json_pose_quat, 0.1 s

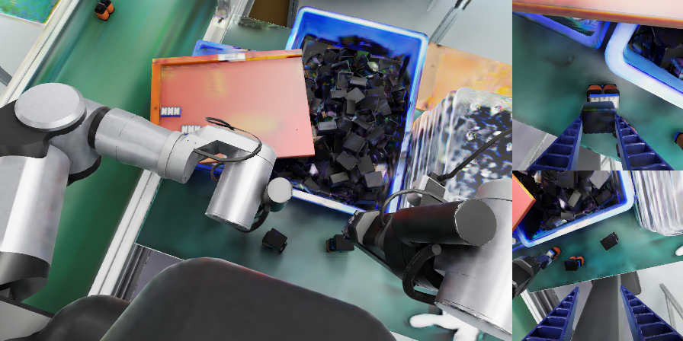R 257 -157 261, 16 14 -98, -29 -94 -18, 58. L 290 60 88, 11 6 -99, 48 -88 0, 42. Camera 143 -10 835, 30 10 -95, 30 -95 0
{"right": {"position": [0.257, -0.157, 0.261], "rotation": [0.080, -0.983, 0.151, -0.070], "gripper": 0.058}, "left": {"position": [0.290, 0.060, 0.088], "rotation": [0.014, -0.967, -0.248, -0.059], "gripper": 0.042}}

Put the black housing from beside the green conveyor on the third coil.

{"right": {"position": [0.256, -0.157, 0.261]}, "left": {"position": [0.297, 0.056, 0.078], "rotation": [0.016, -0.965, -0.255, -0.058], "gripper": 0.029}}
